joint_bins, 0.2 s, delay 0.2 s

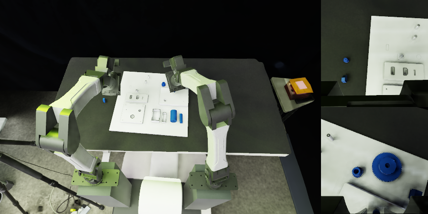R joints 19 118 84 -23 0 0, 450 -88 36, 52 19 -83, 34 -94 0, 29. L joints -9 90 68 -35 -6 -8, 363 201 113, 55 1 -84, 1 -100 0, 31. Camera -172 -42 878, 52 3 -85, 3 -100 -1

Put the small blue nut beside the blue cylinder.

129 128 129 126 128 128 0 128 128 128 128 128 128 103
